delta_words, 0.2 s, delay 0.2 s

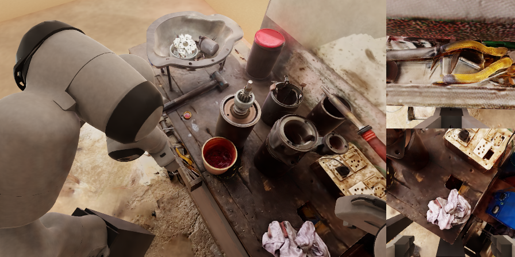R 358 455 13, -1 100 -1, 89 0 -46, 76. L -100 808 331, 20 97 14, 53 1 -85, 0. Camera 770, 1 88 48, 100 -1 0

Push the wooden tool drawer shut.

R tipaway 0 open 2 L right 47 down 4 away 26 tipaway 2 cw 1 tipright 5
